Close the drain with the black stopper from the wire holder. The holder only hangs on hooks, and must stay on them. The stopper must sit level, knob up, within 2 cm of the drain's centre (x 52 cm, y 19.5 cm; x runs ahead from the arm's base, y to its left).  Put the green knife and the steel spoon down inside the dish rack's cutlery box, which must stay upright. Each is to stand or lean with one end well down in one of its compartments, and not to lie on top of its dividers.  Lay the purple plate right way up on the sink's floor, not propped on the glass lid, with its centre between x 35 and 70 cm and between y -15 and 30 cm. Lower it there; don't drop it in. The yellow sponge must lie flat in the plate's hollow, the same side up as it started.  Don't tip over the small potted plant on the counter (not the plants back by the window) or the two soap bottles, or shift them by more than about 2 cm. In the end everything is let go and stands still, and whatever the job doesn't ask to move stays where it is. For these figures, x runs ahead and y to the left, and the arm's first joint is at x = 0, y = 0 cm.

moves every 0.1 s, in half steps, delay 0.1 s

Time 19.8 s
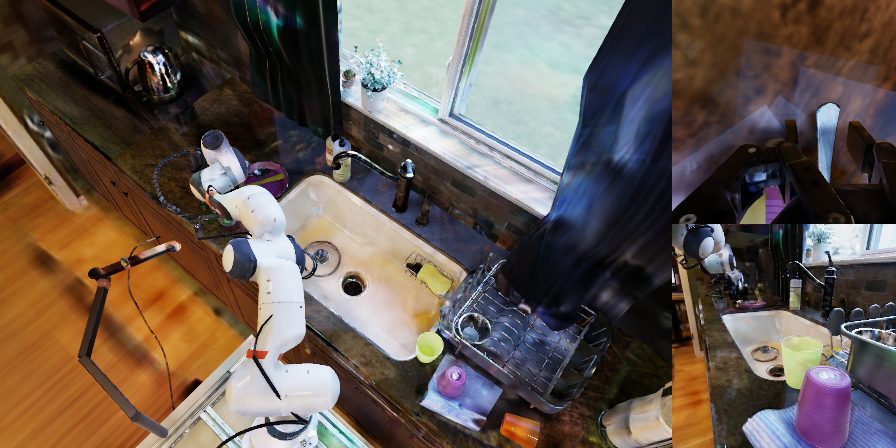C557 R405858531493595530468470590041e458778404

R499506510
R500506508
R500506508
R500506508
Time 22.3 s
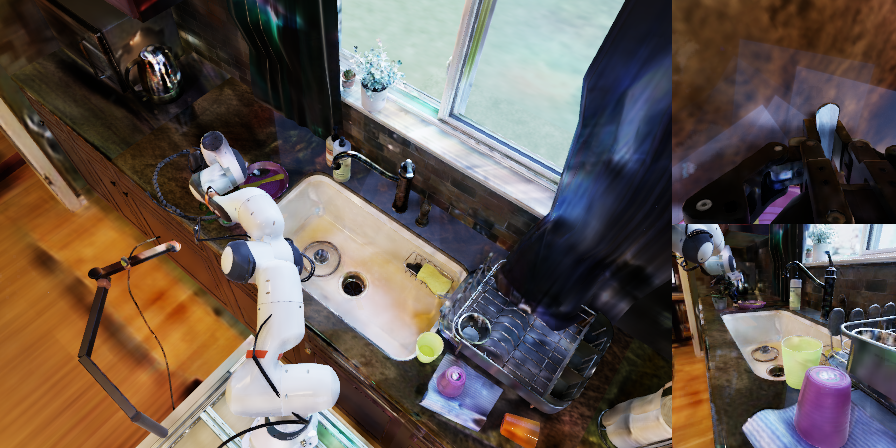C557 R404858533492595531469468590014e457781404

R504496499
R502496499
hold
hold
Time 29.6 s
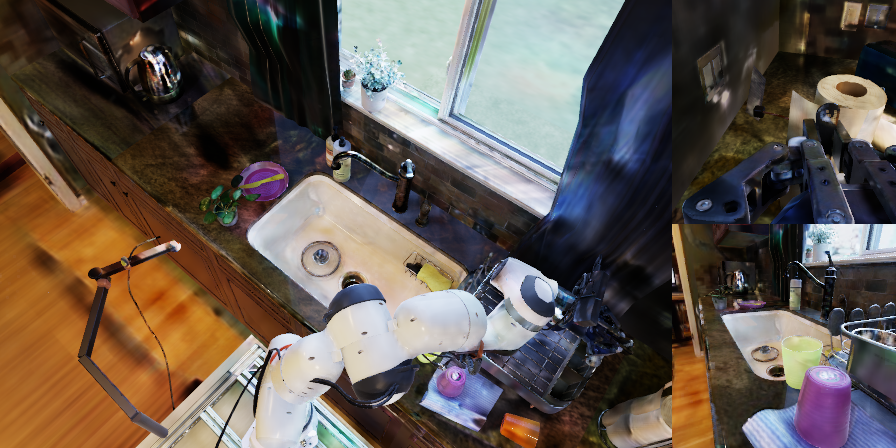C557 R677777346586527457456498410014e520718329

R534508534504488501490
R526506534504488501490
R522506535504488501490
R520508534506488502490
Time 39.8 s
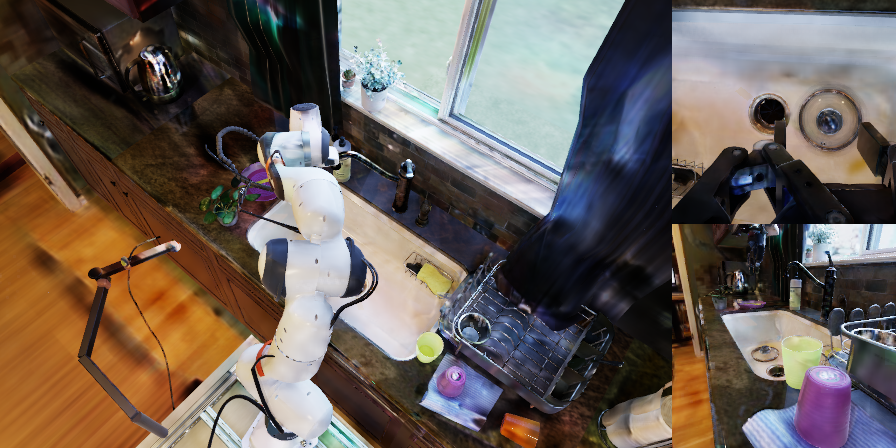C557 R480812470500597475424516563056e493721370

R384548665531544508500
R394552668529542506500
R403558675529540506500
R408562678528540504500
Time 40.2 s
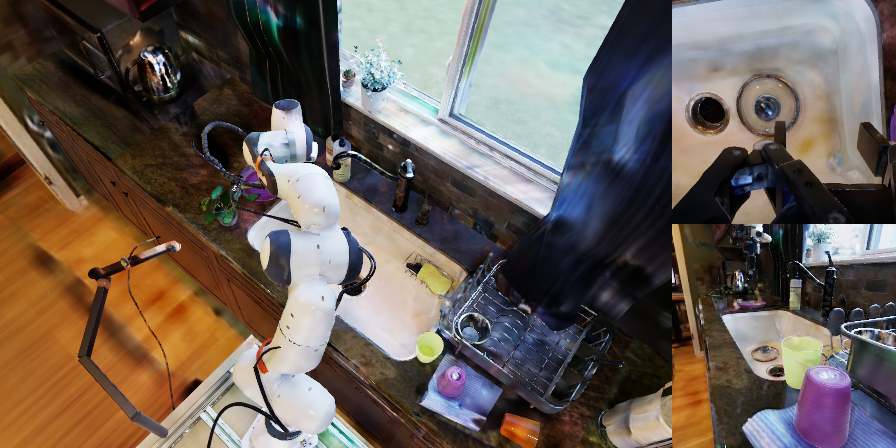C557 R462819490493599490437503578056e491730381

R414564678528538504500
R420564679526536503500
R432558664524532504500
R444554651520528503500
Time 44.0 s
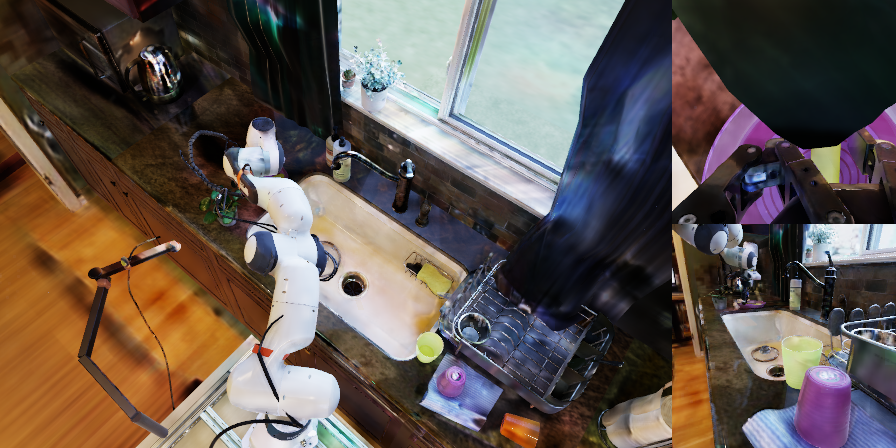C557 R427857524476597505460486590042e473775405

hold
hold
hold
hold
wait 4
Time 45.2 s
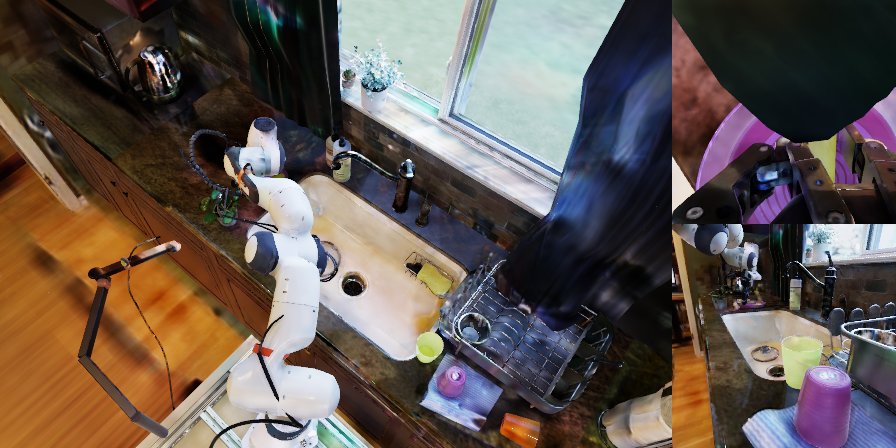C557 R427857524475597505460485590021e473775405

R501500498500500500478
R501500498500500500478
R501500498500500500478
hold
hold
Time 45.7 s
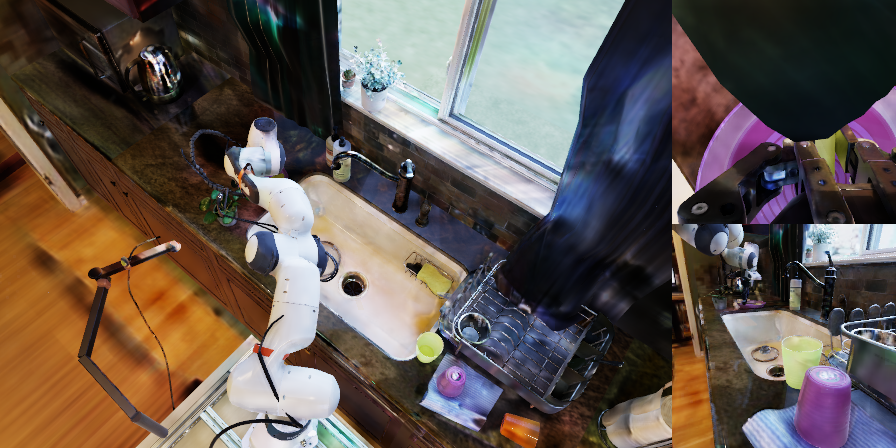C557 R427857524474597505460485590021e473775405

hold
hold
hold
hold
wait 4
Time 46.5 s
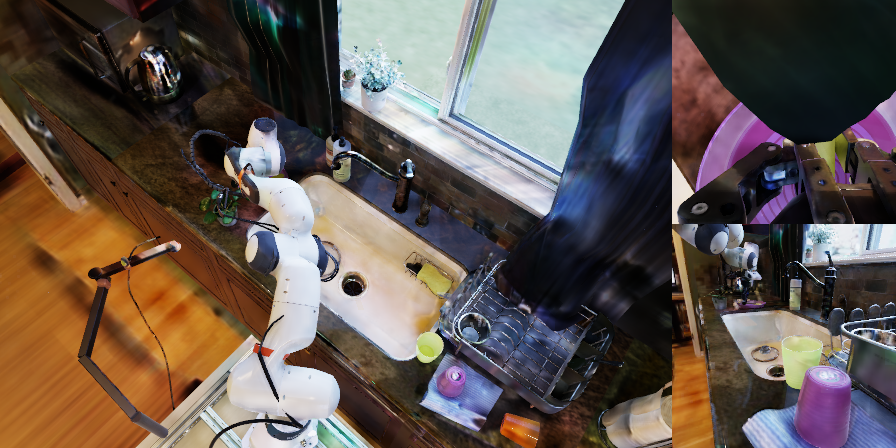C557 R427857524474597505460485590021e473774405

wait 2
R506478502
R509458505
R517420507
R523390506
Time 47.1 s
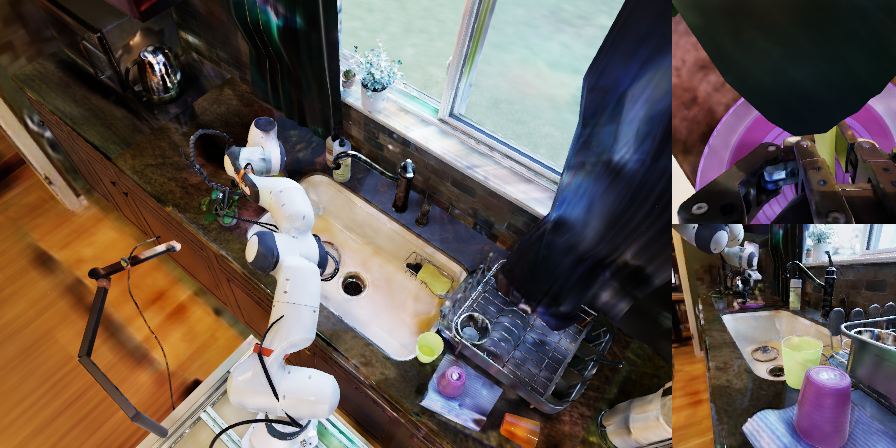C557 R428854525475597506460484590021e474772405

R533368492
R541360478
R559364444
R577372409
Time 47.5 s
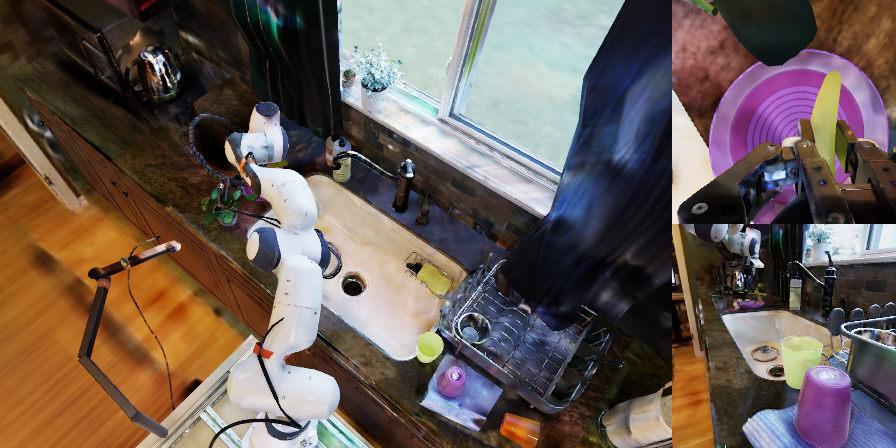C557 R434833524474596507461483590021e480759400

R591386371490492497490
R599396349488488497490
R598412330485482496490
R595422321481476495490
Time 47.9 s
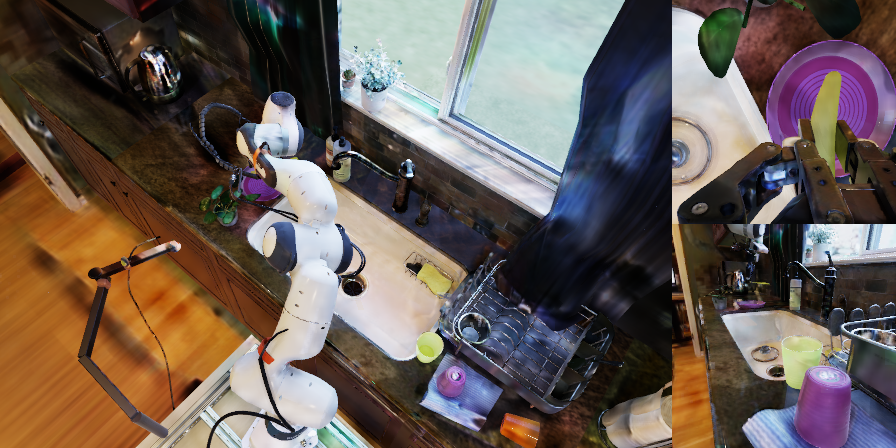C557 R447820509473596502457487589021e491743391

R594430316477470494490
R593430320475466493490
R598430332471460494490
R603428344470456496490
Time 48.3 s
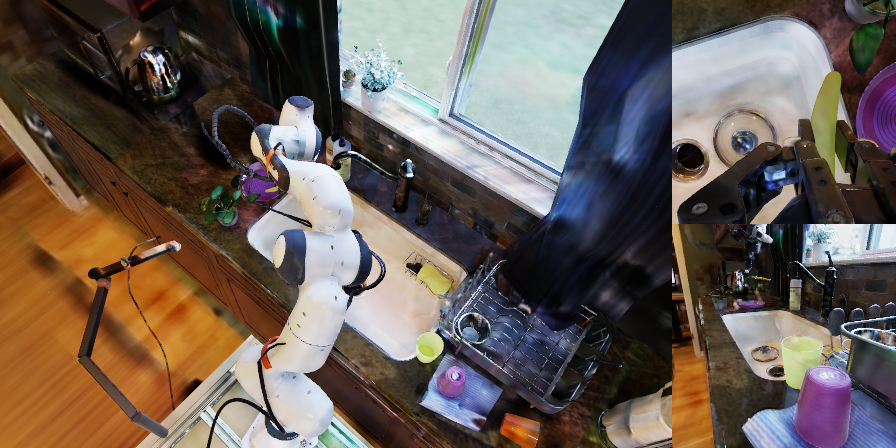C557 R462812482477596483444501583021e498728377

R611426358467452499490
R616424370466450501490
R621424382464446503490
R627424392464444503490
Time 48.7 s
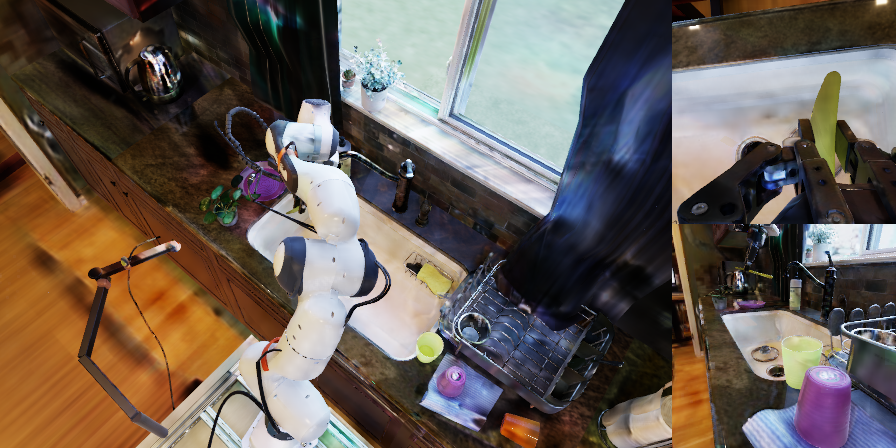C557 R483804456486589456424519562021e500723369

R636424402463442500490
R643424410463442498490
R647426416463442498490
R651430419461442500490
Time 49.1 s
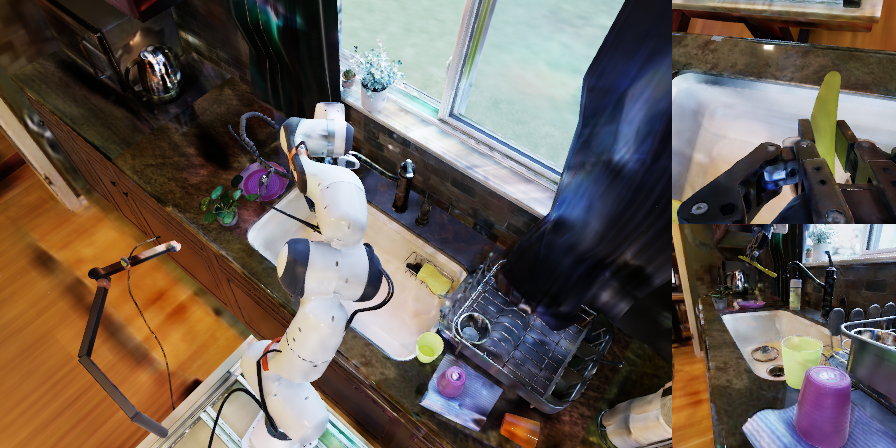C557 R501798440500578438411529536021e502722367

R653432419461442500490
R653432419459442499490
R654434415459442499490
R655434410459442497490
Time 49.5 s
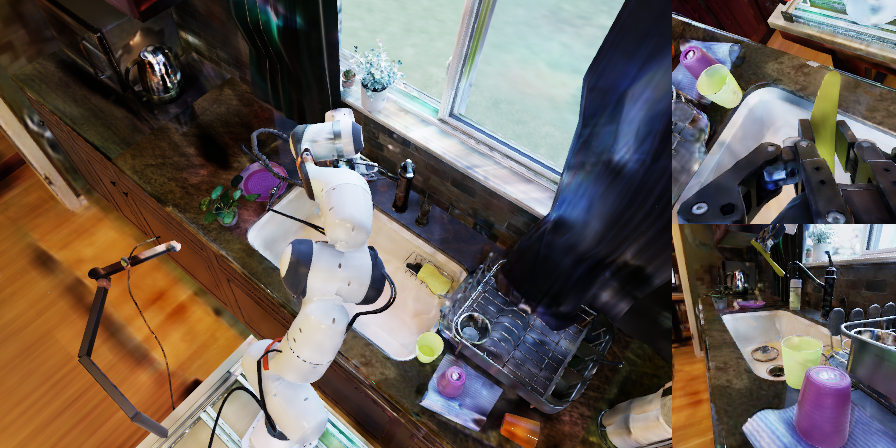C557 R527791424522560423406533499021e503720364

R655436403461442498490
R656434399462442496490
R655438401466444495490
R656442406469444494490
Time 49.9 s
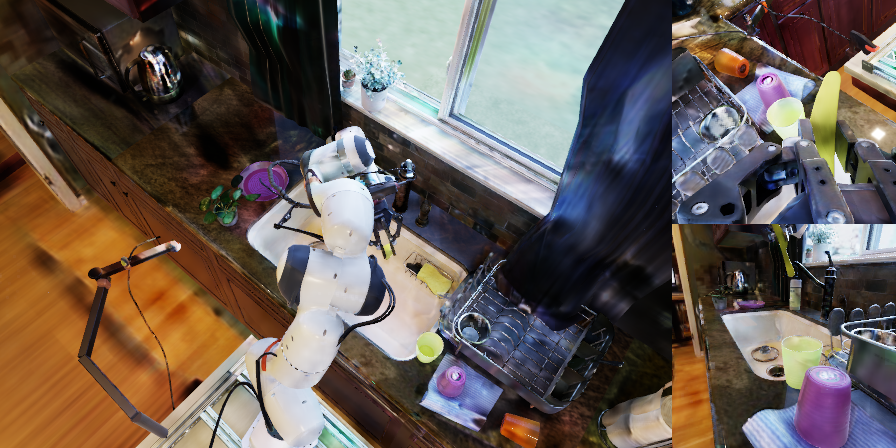C557 R550786407541544420409528469021e499715356

R656446406471446494490
R656446408471448494490
R657448410473450493490
R659448413475452493490
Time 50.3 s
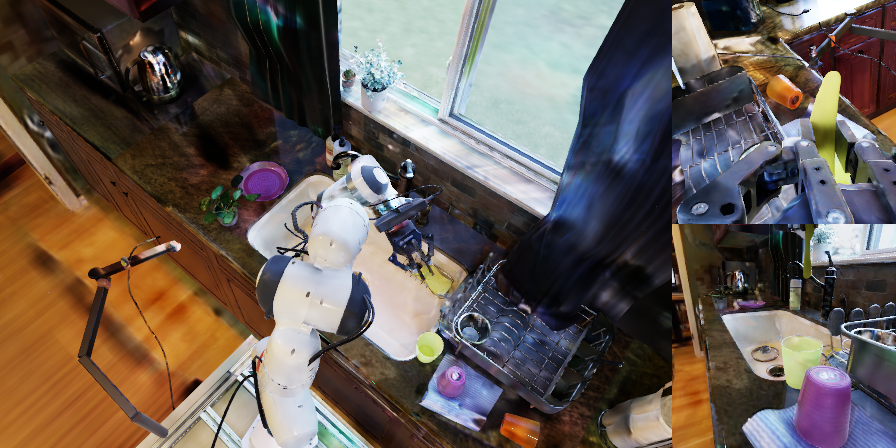C557 R574784389557532424418521447021e490709346

R657450418477456492490
R655452424479458492490
R656458431481462493490
R658462437483464493490
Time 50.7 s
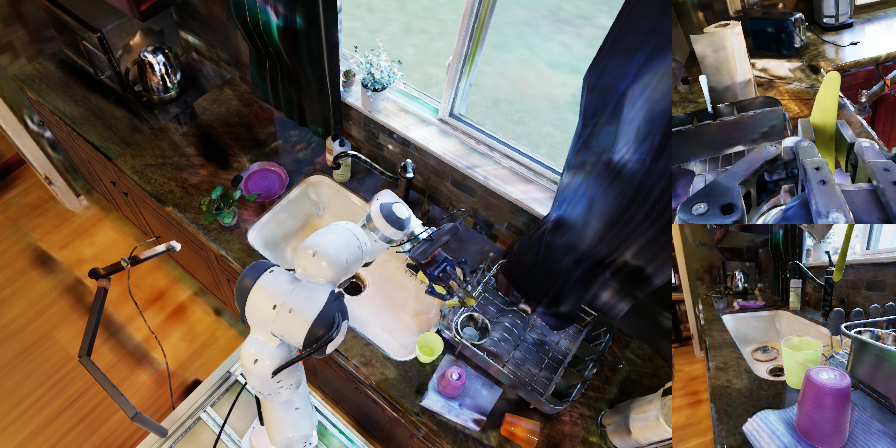C557 R596782371569522431427514433021e484706339

R661466442485466494490
R666470448487468494490
R669472451487468494490
R675474452489470495490
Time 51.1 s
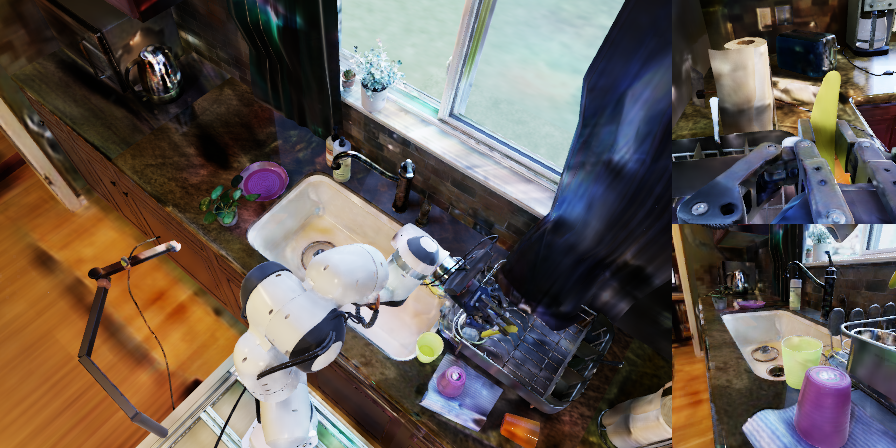C557 R618782354576516438436508424021e487706336

R680478454489470495490
R686478455489470495490
R693480459489472493490
R697482461489474493490
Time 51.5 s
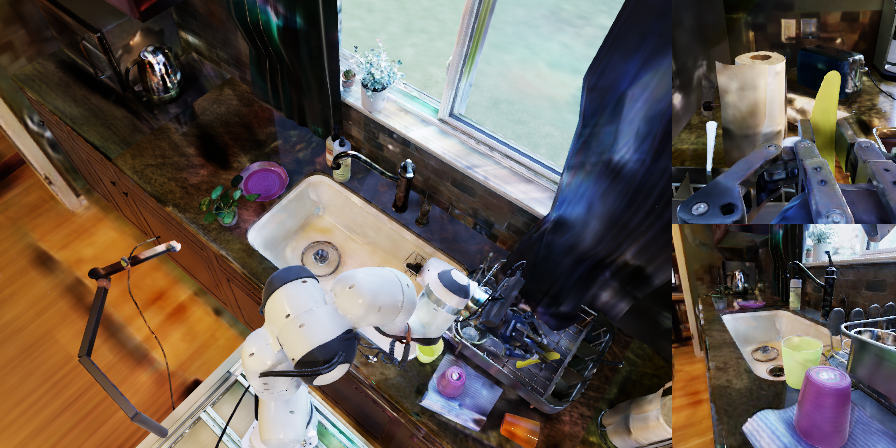C557 R638783338583512445445500417021e496708332

R683492473494478492490
R672502487498480493490
R643504508500484492490
R618502522503486490490
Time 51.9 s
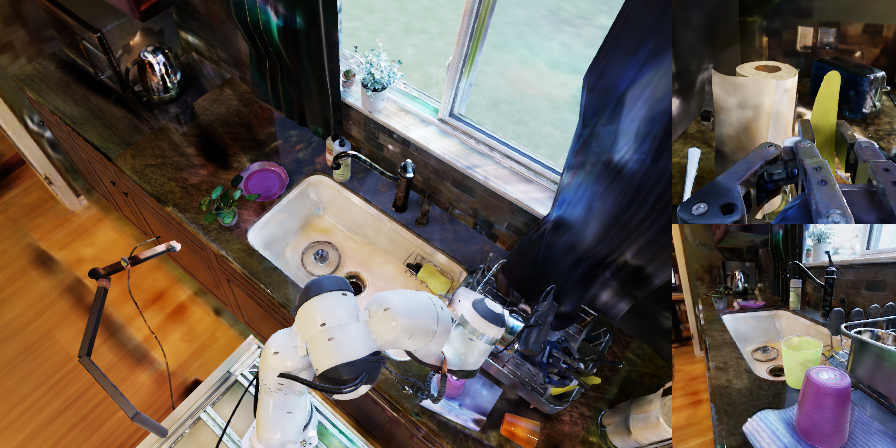C557 R655787328585511449449496414021e508711329

R589492537505490489490
R571480544505490489490
R558470547505490489490
R549464547505490489490
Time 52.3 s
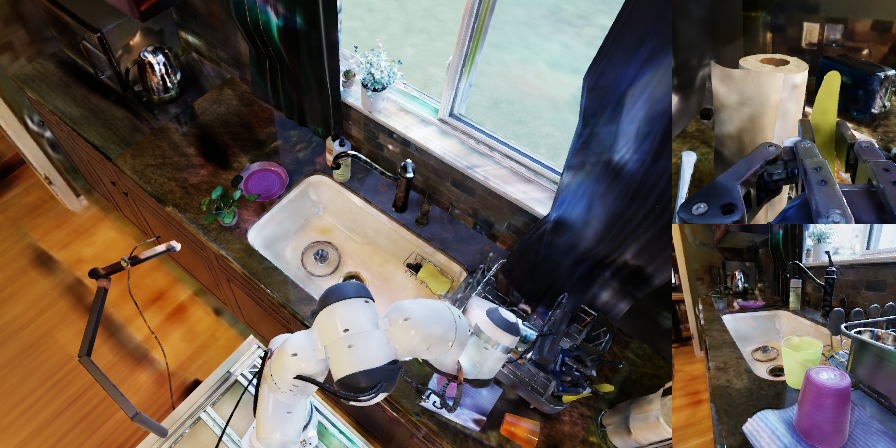C557 R660790327585512449449496414021e513714328

R546464546505490489490
R544466545505490489490
R541468540505492491490
R533474530502496492490
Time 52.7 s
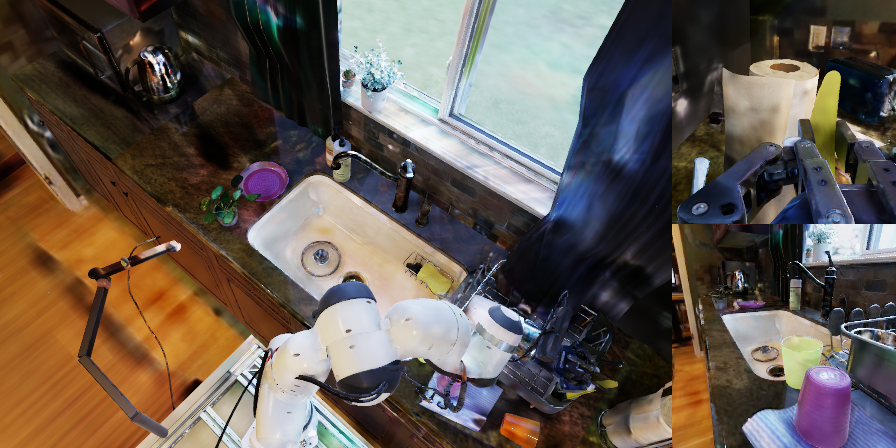C557 R662788331587510452452498412021e514715328

R522480518502498494490
R512488508
R502494499
R497498495
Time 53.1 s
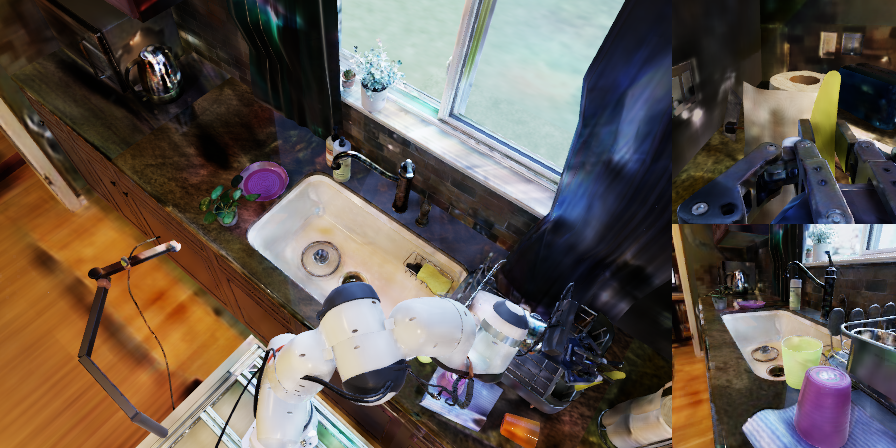C557 R666786334588509453453500412021e516716329

R495498495
R493498496
R493498496
R493498496
R493498496
R493498496
R493498496
R493498496
R495498496
R495496496
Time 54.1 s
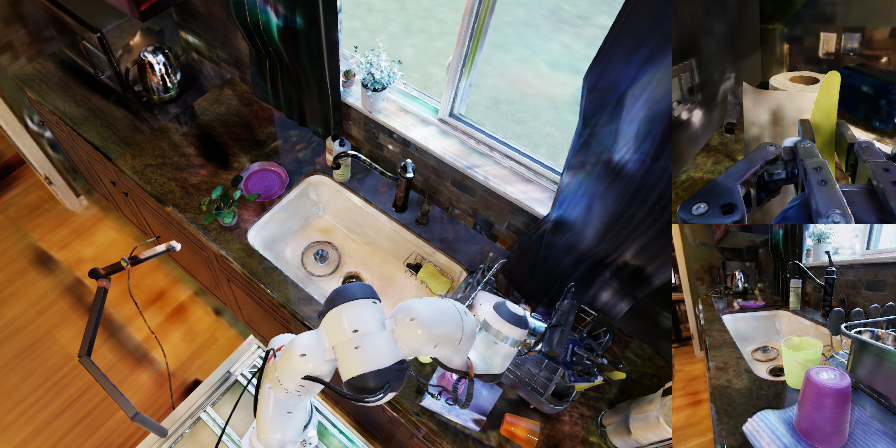C557 R666786333588509453453500412021e516716329

R496496499
R496496499
hold
hold
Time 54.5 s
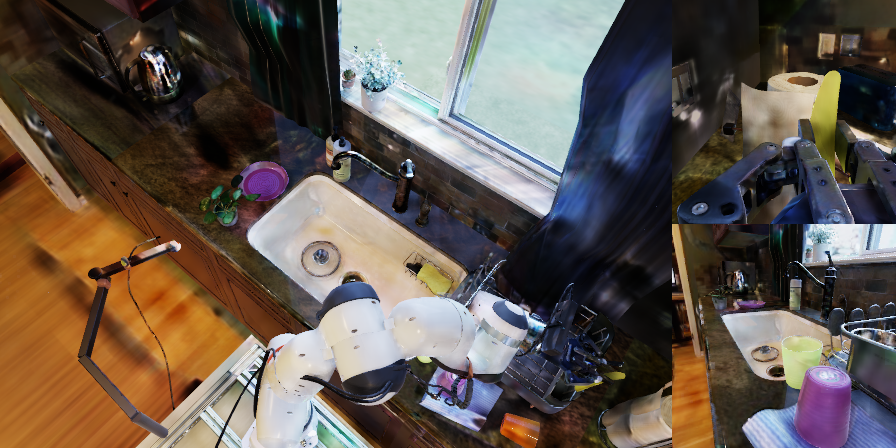C557 R665786333588508453453500412021e516715329

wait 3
R500518500
R500536500
R499562502
R503582505
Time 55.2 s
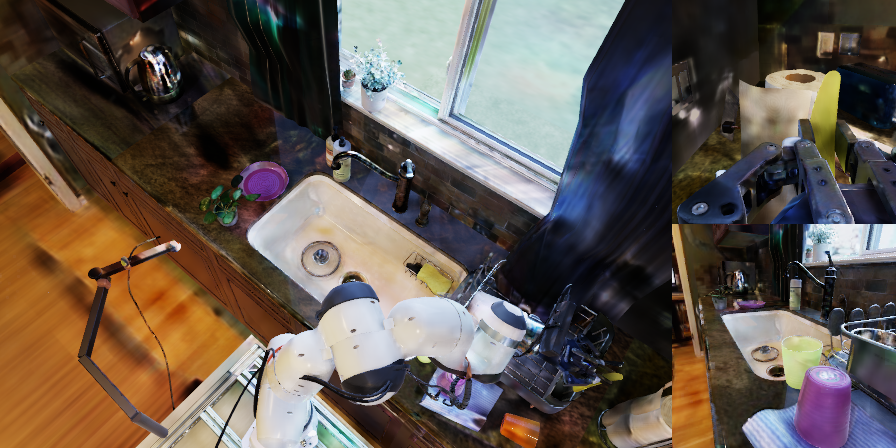C557 R664788332588509453453500412021e517716329

R504596509
R507602512
R509600513
R509594513
